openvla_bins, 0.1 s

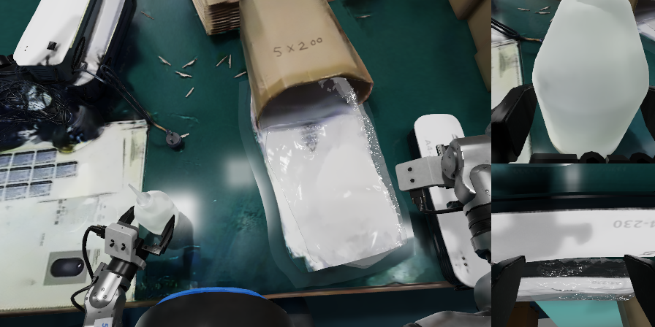R 385 40 568, 38 31 87, -1 -94 34, 77. L -184 102 598, 30 -74 61, 95 28 -13, 74. Camera 678, 0 -38 -92

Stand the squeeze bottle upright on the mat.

128 128 128 128 128 128 239 135 128 128 128 130 131 103
